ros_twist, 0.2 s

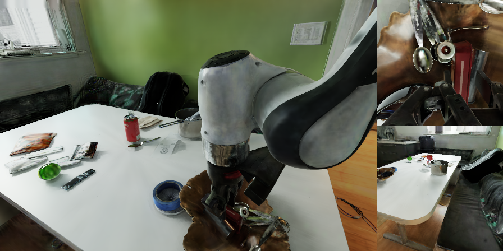R 429 313 71, 0 -11 -99, -14 98 -11, 39. Camera 242 568 439, 71 -56 -43, -63 -77 -3

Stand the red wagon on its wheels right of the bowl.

twist: {linear: {x: 0.000, y: 0.000, z: 0.000}, angular: {x: 0.00, y: 0.00, z: 0.00}}
gripper: {position: 0.038}
